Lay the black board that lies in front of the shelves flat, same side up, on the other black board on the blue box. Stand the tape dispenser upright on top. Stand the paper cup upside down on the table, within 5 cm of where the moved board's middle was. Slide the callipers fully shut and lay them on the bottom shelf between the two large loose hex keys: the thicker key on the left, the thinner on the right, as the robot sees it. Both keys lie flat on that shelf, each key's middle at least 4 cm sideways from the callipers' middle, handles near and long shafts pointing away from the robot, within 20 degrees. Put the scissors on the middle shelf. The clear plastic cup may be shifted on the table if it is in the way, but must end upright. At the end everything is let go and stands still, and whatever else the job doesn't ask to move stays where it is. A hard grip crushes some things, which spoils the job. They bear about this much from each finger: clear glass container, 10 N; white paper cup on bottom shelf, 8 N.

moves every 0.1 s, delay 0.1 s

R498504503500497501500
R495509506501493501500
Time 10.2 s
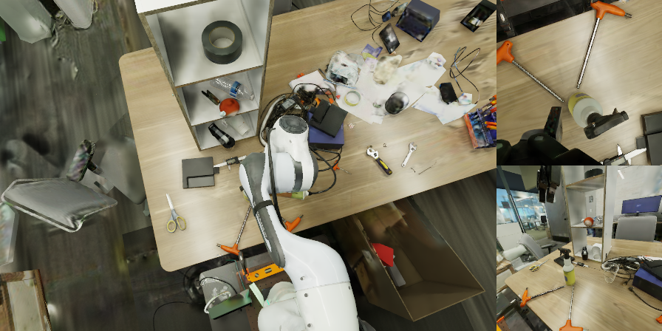C574 R516743296488595473401489505079e544672197

R490518512501486503500
R485525518502481504500
R482532523503477505500
R480535526503474505500
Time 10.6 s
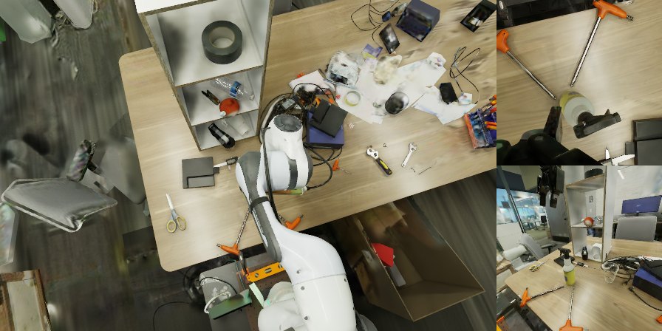C574 R513748298489595472401486492079e544672200

R479537527503473505500
R478537528503473505500
R478537529504473505500
R477536530504473505500
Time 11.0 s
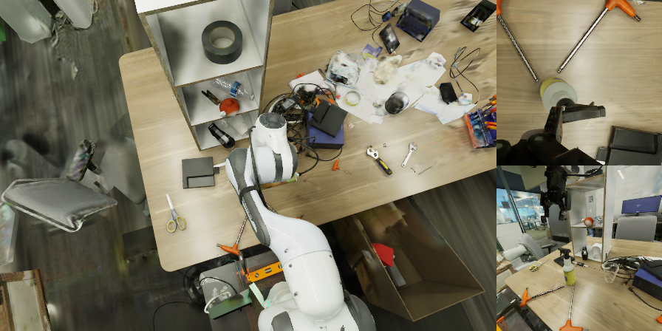C574 R507759304491595472408481466079e541673208

R483524524503480504500
R483524524504480504500
R482525526504479504500
R485521523504482503500
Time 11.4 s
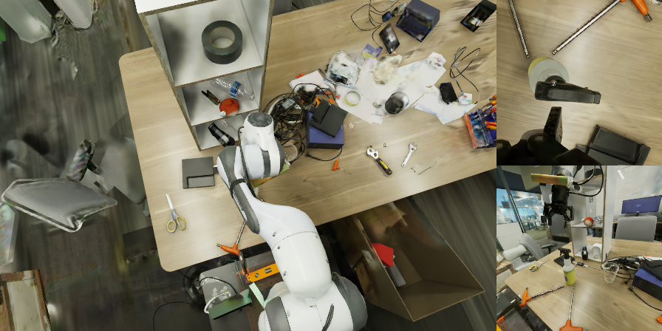C574 R502769310493596472418479446079e538674216

R482525524504482503500
R481529526505480504500
R483526524505482503500
R481529524505482503500
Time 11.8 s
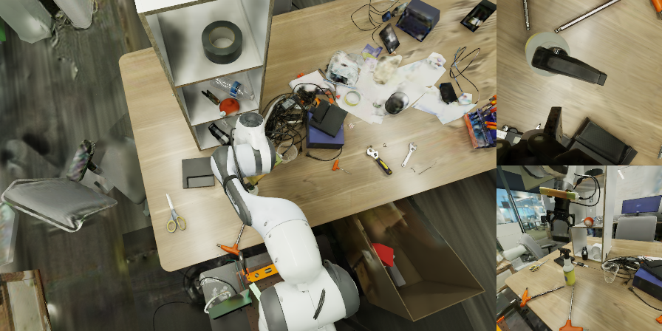C574 R496778314494596474430478432079e535676222

R480532525505481503500
R481530524505482503500
R480532525505482503500
R479534526506481503500
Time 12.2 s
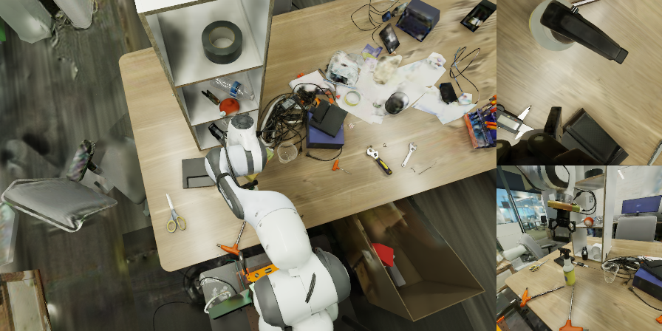C574 R491787319494597477444478420079e532679228

R478534526506481503500
R477536525507482503500
R476538525507482503500
R476539525507482503500
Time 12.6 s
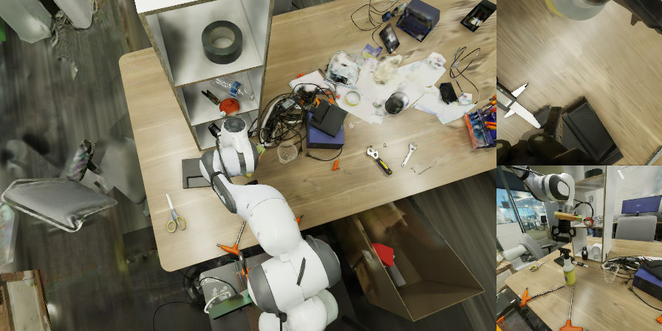C574 R484798324494598481459480411079e528682235

R482528521505486502500
R482529522506487503500
R480530523507487503500
R478534524507486503500
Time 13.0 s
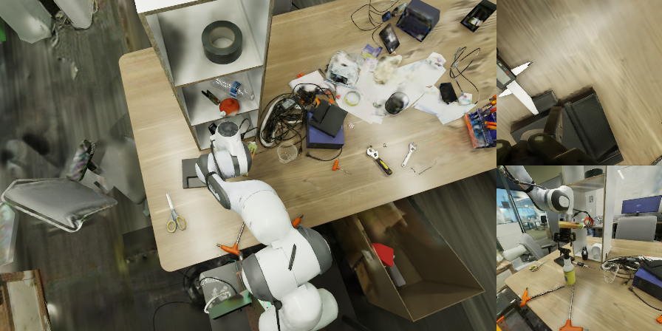C574 R479809328493599485472483405079e525687241

R481528519506488502500
R480531520506488503500
R478532522507487503500
R476536523507486504500
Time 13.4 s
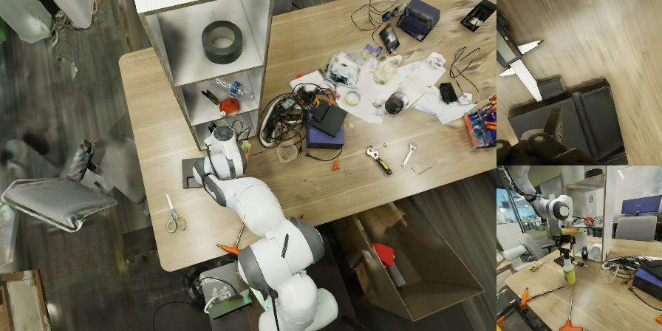C574 R473818331492599489484488402079e522691246

R481529520506488503500
R481529520506489503500
R482526520506489502500
R483524519506490502500
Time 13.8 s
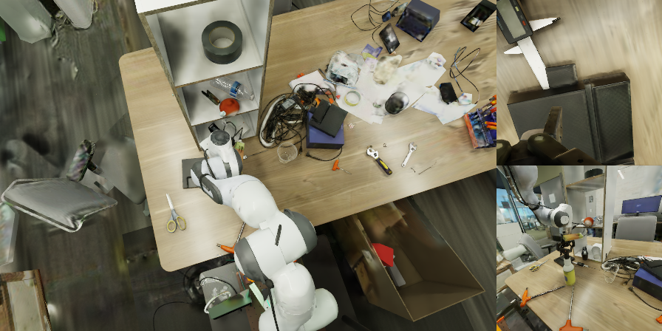C574 R468828334490599492495492400079e520697252

R484521518505491502500
R486518517505492502500
R488513515504494502500
R490510514504495502500
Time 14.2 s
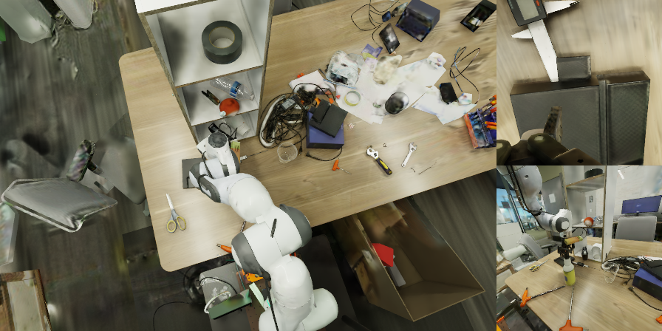C574 R464835337488599495502495400079e518701255

R491508513504495502500
R492507513503495501500
R492507512503495501500
R492508512503495501500
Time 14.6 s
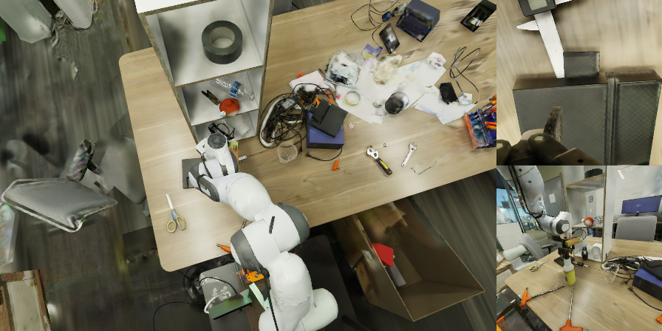C574 R462837338488599496506497400079e517703257

R492508512503496501500
R493506511503497501500
R495503510503497501500
R496501510503497501500
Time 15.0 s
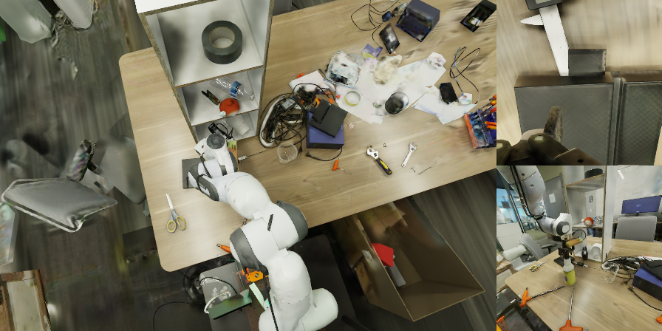C574 R461840339487599496508497400079e516705258

R496499509503498501500
R497499509502498501500
R497499508
R497500507
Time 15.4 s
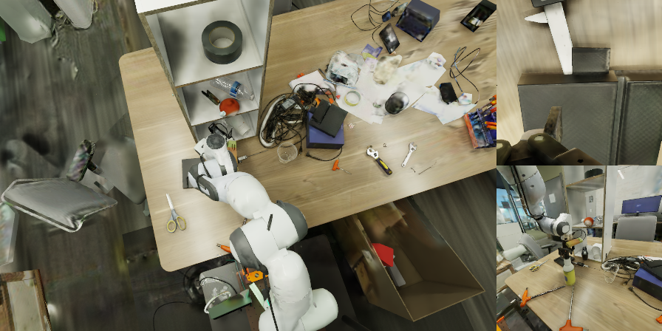C574 R461840339487599497509498400079e516705258

R498501505
R500501503
hold
hold
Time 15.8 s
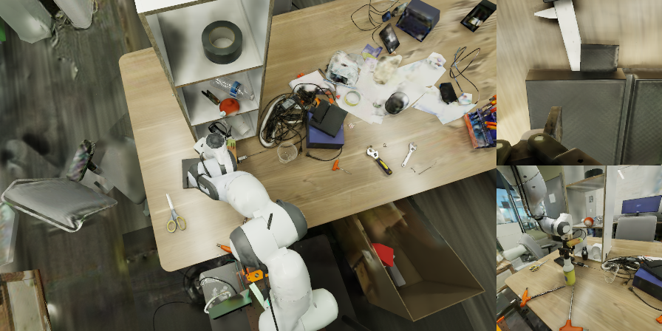C574 R460840341486599498510499401079e516706259

hold
hold
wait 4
R504506501501500497500
R508514503501500494500
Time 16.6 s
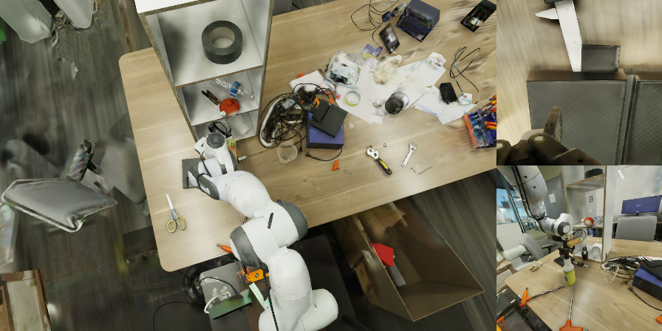C574 R460840341486599498510500401079e517707259

R512524506501501490500
R515532508502502487500
R511534507501503489500
R506532506501503491500
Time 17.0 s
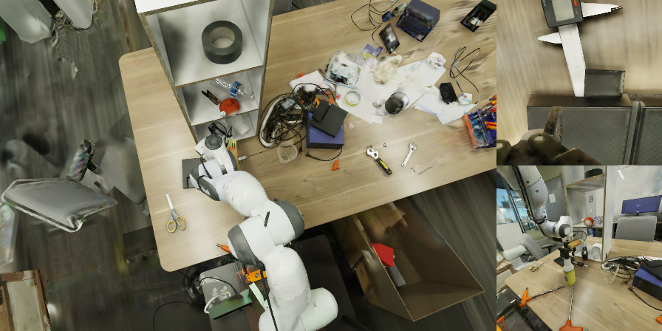C574 R464846342494600499512500401079e515709261

R502527505501503495500
R501523506501502496500
R501515506501502498500
R499513506501502498500
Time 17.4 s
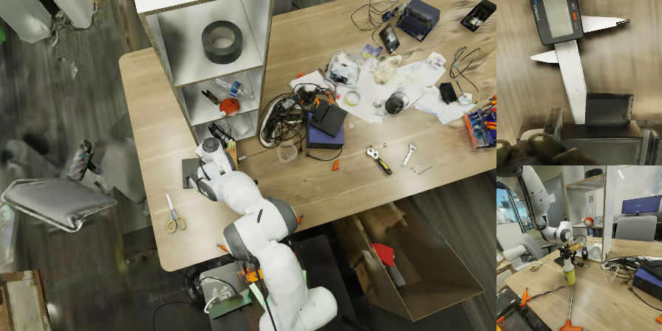C574 R465854342499600499512499401079e511715263

R498511505501502498500
R497510504501502498500
R495507503501502498500
R493505503502503498500
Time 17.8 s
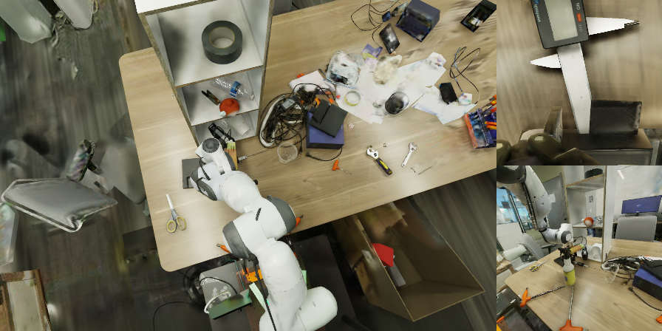C574 R465857343499600498512499401079e511717264

R493503503502503498500
R495502503502502498500
R498501503
R499501503501502499490
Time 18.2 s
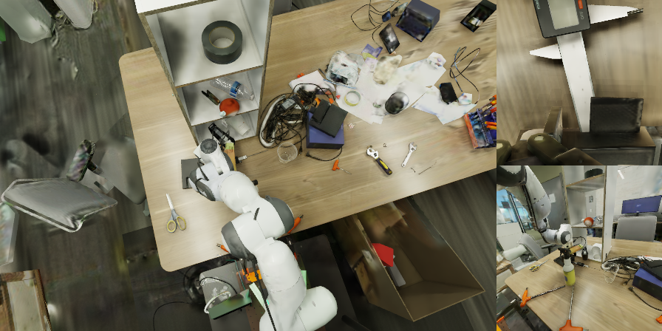C574 R463858343499600499512499401079e510718264

R500501503501502499490
R500500502501502499483
R500499502501502499491
R500498501501502499483
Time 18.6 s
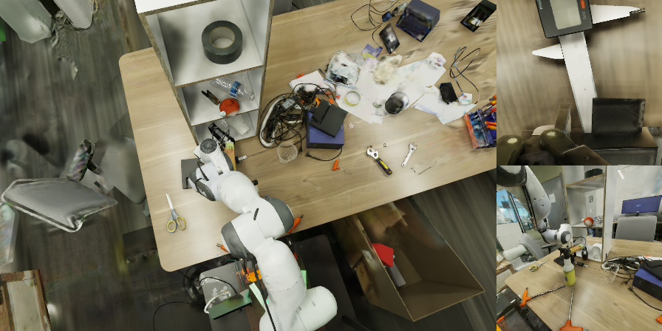C574 R463858343499600499511499401064e509719264

R500497500500501499491
R500497500500501499486
R501497499500500500494
R501497499500500500460
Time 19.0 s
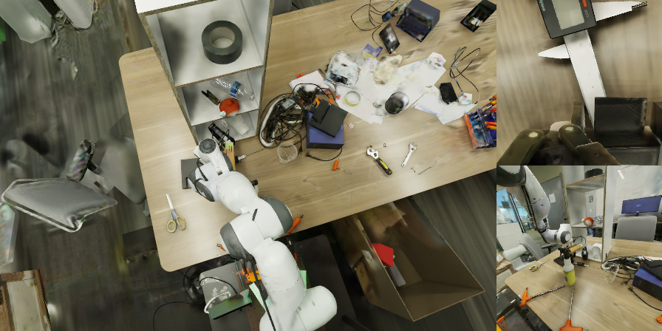C574 R463858344500600500510500400047e509719264

R501498499500500500460
R501498498500500500460
R501498498499500500464
R501498498499500500464
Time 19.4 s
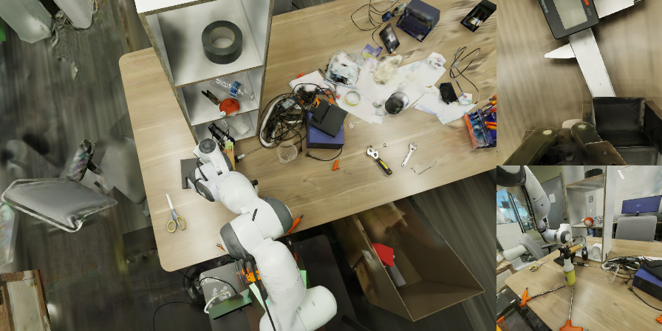C574 R463858344500600500510500400036e509719264

R501498498499500500464
R501498498
R501498498
R501498498
R501498498
R501498498
R501498498
R501498498
R501498498
R501498498
R501499498
hold
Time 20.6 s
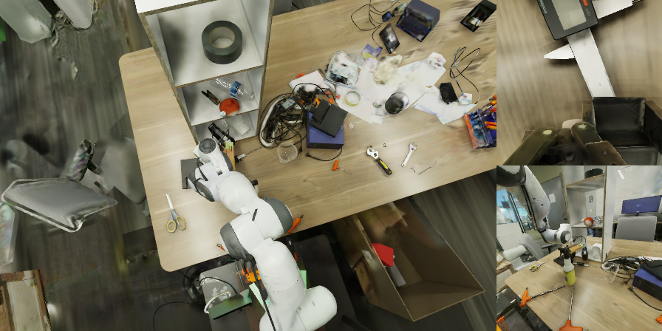C574 R463857343500600500510500400036e509718264

hold
hold
R499491499
R498483499
R496471499
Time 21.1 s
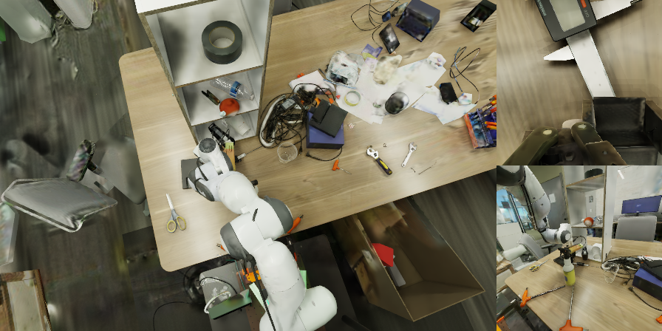C574 R463857343501600499510499400036e509718263

R494462499
R493456498
R493454497
R492453496501501502490
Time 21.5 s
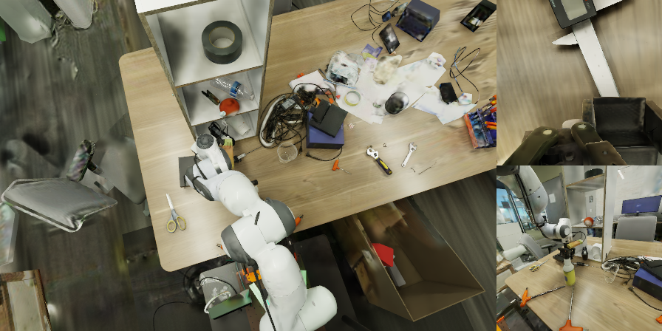C574 R462847344500600499510499401036e510713261

R491453495501501503490
R490452494500501504490
R489451494499501504490
R488450495499501505490
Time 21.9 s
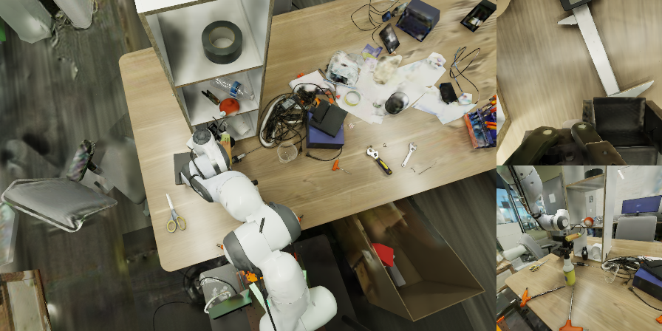C574 R459832344499600500510500401036e512705256

R487450496500501505490
R486450496500501506490
R486451496500500506490
R488459497500500505490
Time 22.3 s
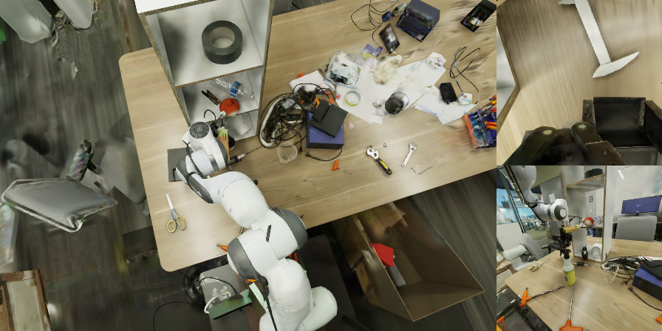C574 R456817343495600499509500400036e515699252

R490468498500500505490
R493481499500500503490
R495492500
R496499501
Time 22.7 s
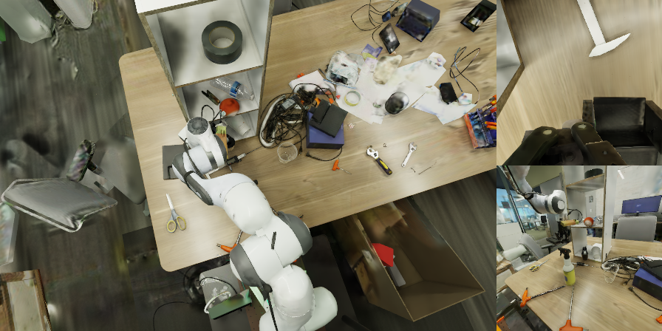C574 R454807342492600499509500400036e517695249

R496501501
R496501501
R496501502
R497501502
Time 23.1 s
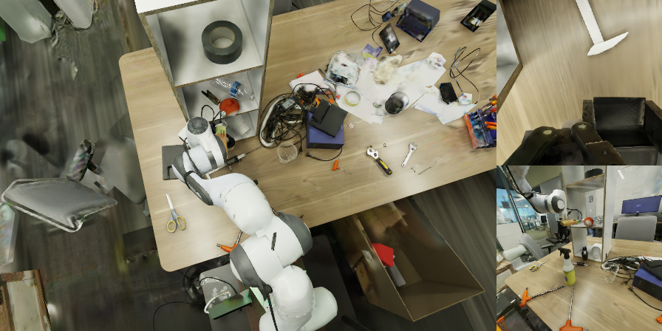C574 R453807342491600499509500400036e517695249

R498501503
R498501503
R498501503
R498501503
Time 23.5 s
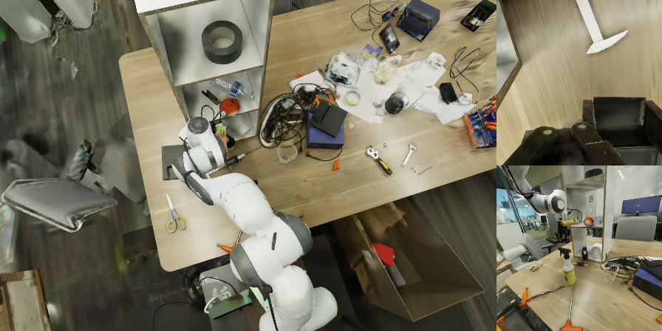C574 R453807342491600499509499400036e517695249

R498501503
R498501503
R498501503
R499501502
R499501502
hold
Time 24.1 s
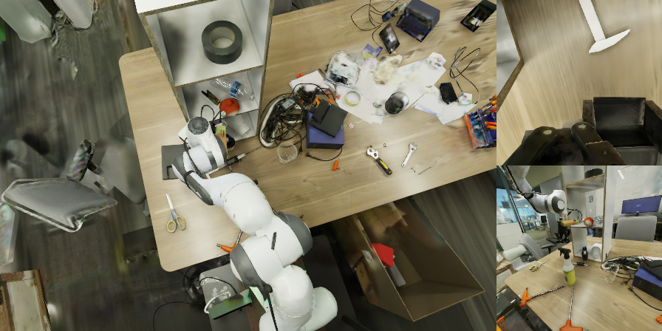C574 R453807342490600499509500400036e517695249

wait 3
R506496499499503500490
R513493497499506500490
R526487494498512500490
R537480489497518499490
R537479486497517498490
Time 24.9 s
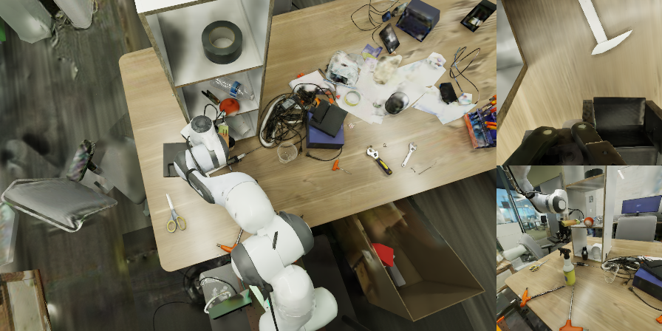C574 R455806344489599499503499400036e518694249

R541475480497518498490
R544474476496520498490
R542476474495519498490
R546476474495520497490
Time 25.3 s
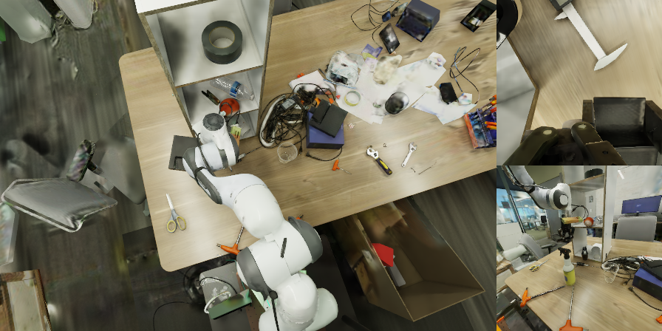C574 R465801344488599500487498401036e522690245

R548476474495522497490
R543478475495520498490
R545478476495521498490
R547477478495522498490
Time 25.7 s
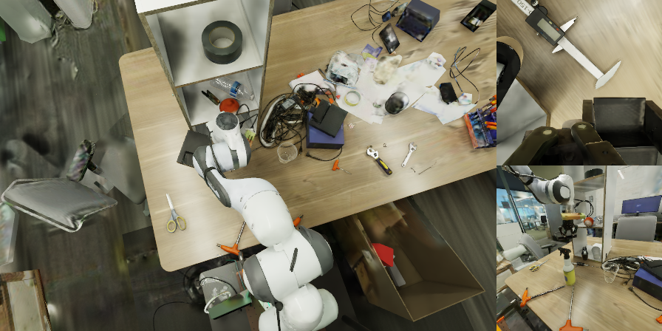C574 R476795341489599499469495405036e526685239

R545480482496521498490
R546480482496521498490
R547480481496522498490
R540482481496520499490
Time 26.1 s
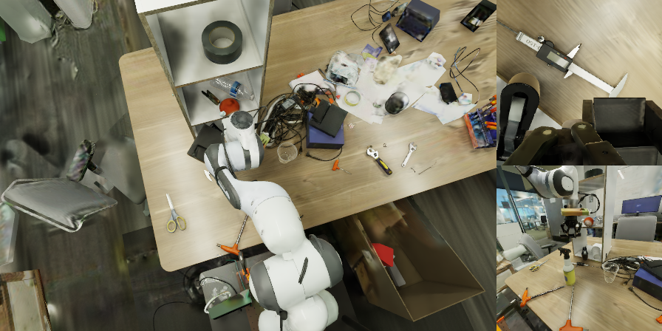C574 R488790340490599499451494413036e530682235

R542482482496521499490
R544482484496522499490
R540484485496520499490
R542483487496521499490
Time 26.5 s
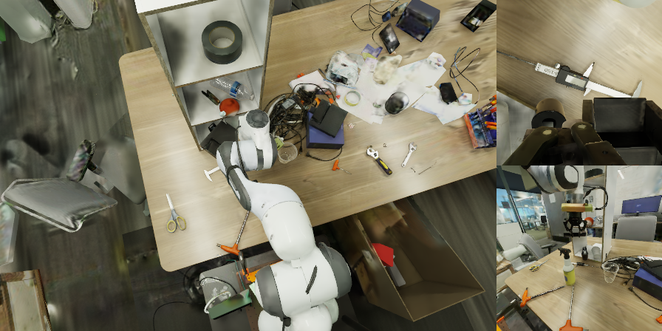C574 R500786340490599499436493424036e534680231

R544484488496522499490
R539486488496520499490
R541487490496521499490
R543488491496522499490
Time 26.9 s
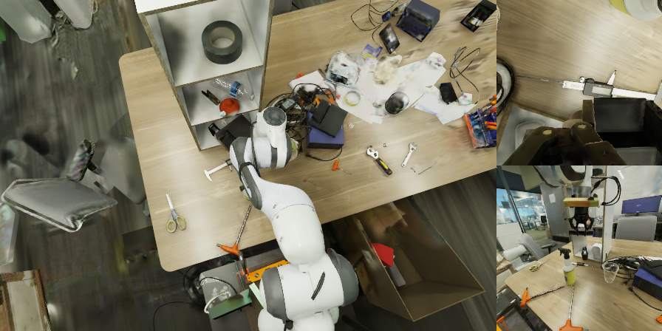C574 R512783341490600500422492437036e536678229

R538489491496520499490
R540489494496520499490
R542489497496521499490
R538489498497520499490
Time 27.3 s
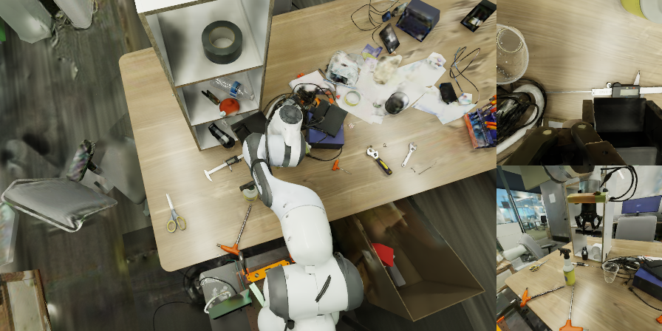C574 R524781343490600501412492453036e539678228

R540490502497520499490
R541491505497521499490
R538492506497520499490
R540495510496520499490
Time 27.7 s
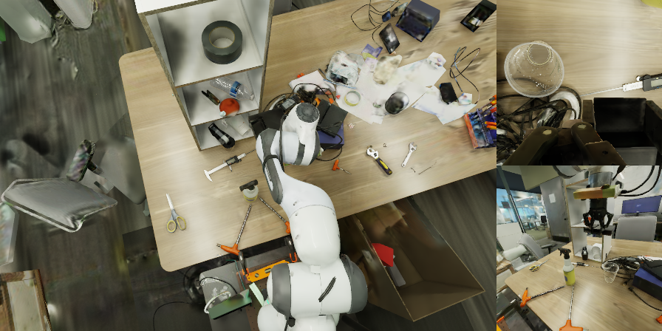C574 R536779346491600503405492470036e541678229

R540498514496521499490
R539499515496520499490
R540501518497520499490
R540502520497520499490
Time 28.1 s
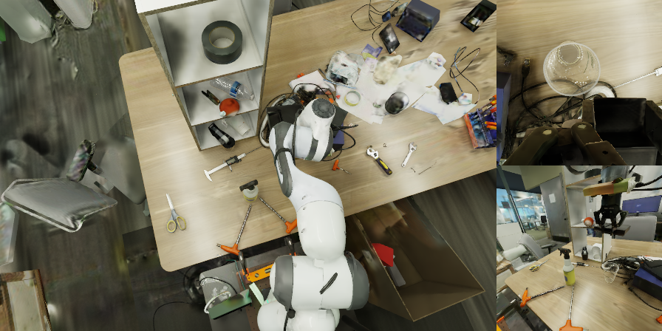C574 R549778350492600504401493488036e542680232

R541502522497521499490
R540503524497521499490
R540504526497520499490
R539504527497520499490
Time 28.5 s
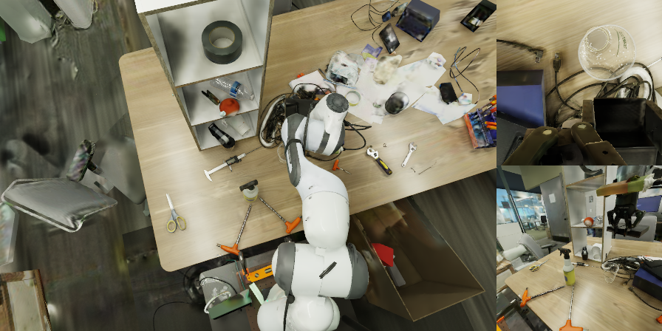C574 R561779358494600506400494507036e544683238

R529503520497515500490
R529504521497515499490
R530504522498516499490
R534504526498518499490
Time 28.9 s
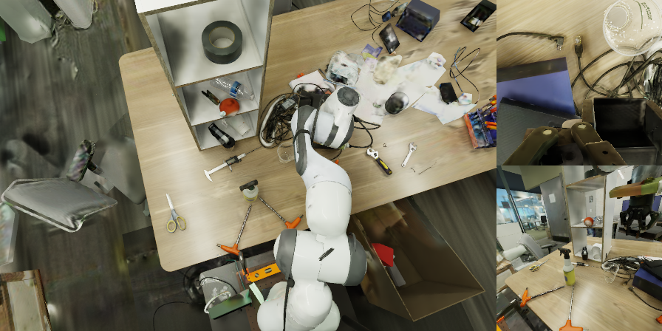C574 R571781365495600508402494521036e546687246

R528503520498514499490
R528504519497513499490
R525503518497513499490
R523502517497513499490
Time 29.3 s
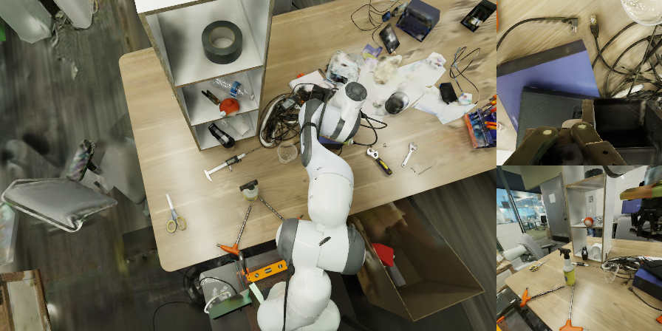C574 R579783372497600509406494533036e547693252

R521501516498512499490
R518500513498510499490
R514499509497508500490
R512499506497507500490
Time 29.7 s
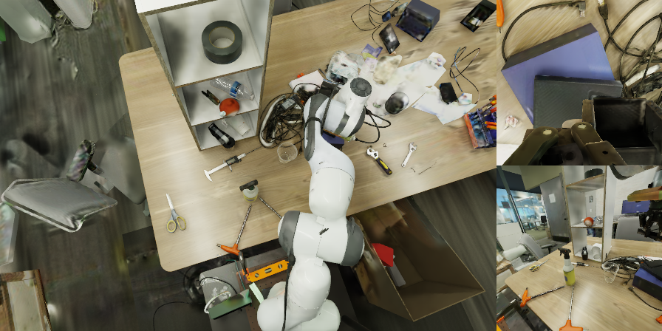C574 R585784377499600510409495541036e549697257

R510498505497507500490
R510498504498507499490
R510498503498506499490
R509498503497506499490
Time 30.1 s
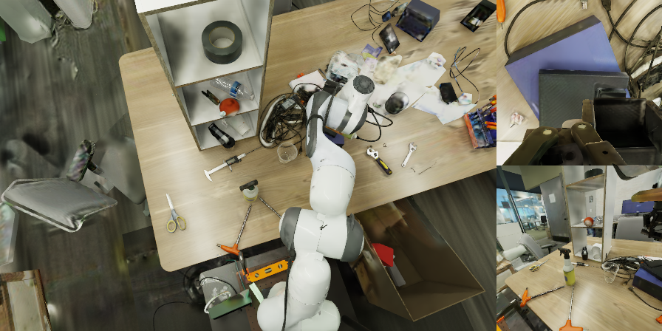C574 R588784379499599510411495544036e550700259

R509498502497506500490
R507497501497505500490
R505497499498505500490
R503497497498504500490
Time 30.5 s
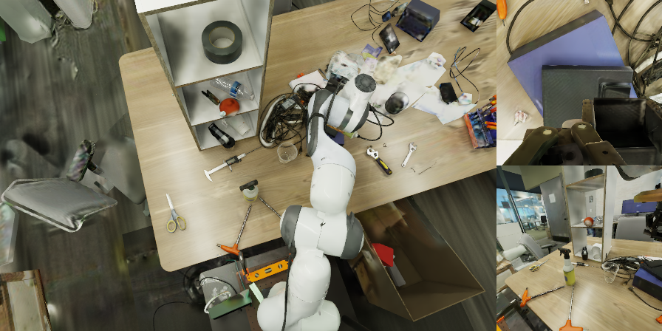C574 R590785381499599510412495547036e551702261

R502496496497504499490
R502496496497503499490
R502496496497503499490
R502497497498503499490
